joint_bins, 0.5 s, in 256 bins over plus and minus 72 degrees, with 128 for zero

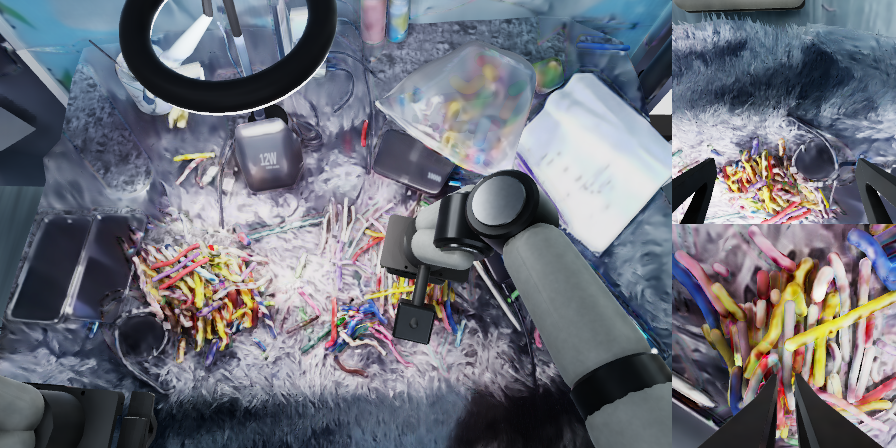R joints -46 21 -44 -56 -70 -55 -55, 524 -152 32, 8 -3 -100, 19 98 -1, 11. L joints -22 79 -28 -140 -34 -47 -77, 306 174 154, 3 -2 -100, 2 100 -2, 89. Camera 310 -79 683, 38 6 -92, 5 -100 -5

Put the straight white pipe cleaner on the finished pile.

128 128 128 128 128 128 128 28 128 128 128 128 128 128 128 253
